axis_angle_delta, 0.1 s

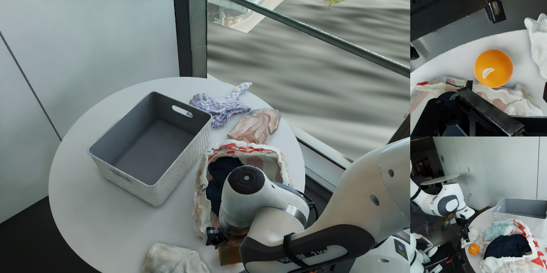R 299 109 137, 2 0 -100, 39 92 1, 85. Camera 60 336 969, 56 -33 -76, -51 -86 0

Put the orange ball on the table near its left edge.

position: 0.4 -0.4 -1.0; rotation: -0.25 0.51 0.82 0.9; gripper: 8.4
